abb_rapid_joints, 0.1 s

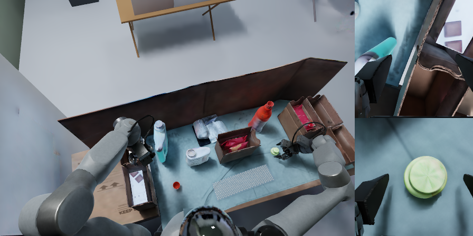R joints -155 -29 63 42 69 26 -59, 461 -557 25, 21 42 -88, 90 -43 1, 84. L joints 78 71 -40 -113 -46 -34 51, 356 223 325, -7 -5 -100, -57 82 0, 74. Camera 57 55 1307, 47 0 -88, -5 -100 -2
T_ROB_R: MoveAbsJ [-154.8,-29.5,62.6,42.2,69.0,26.2,-58.9], vmax, fine, tool0;
T_ROB_R: g_MoveTo 84.4;
T_ROB_L: MoveAbsJ [78.0,70.7,-39.5,-113.3,-45.5,-34.5,51.1], vmax, fine, tool0;
T_ROB_L: g_MoveTo 74.3;

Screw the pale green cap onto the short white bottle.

T_ROB_R: MoveAbsJ [-155.5,-29.8,62.8,42.1,69.2,26.3,-58.5], vmax, fine, tool0;
T_ROB_R: g_MoveTo 83.5;
T_ROB_L: g_MoveTo 75.6;
